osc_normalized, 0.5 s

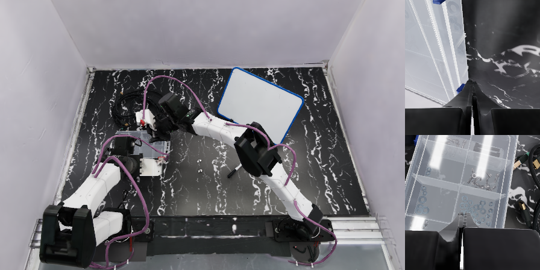R 328 235 64, -12 85 -52, 98 20 10, 0. L 230 320 35, 40 0 -92, -92 0 -40, 0. Camera -182 29 957, 51 0 -86, 0 -100 -1

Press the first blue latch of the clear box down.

[0.000, 0.000, -0.003, 0.000, 0.000, 0.000, 1.00, 0.001, 0.000, -0.001, -0.001, -0.002, -0.010, 1.00]
